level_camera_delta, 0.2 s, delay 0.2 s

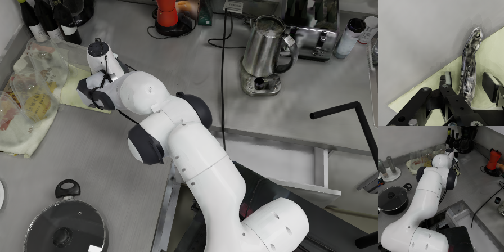R -331 1126 777, -11 98 15, -80 0 -61, 45. Camera 1142, 0 87 49, 100 0 0

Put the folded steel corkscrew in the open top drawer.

R498500499500500500499
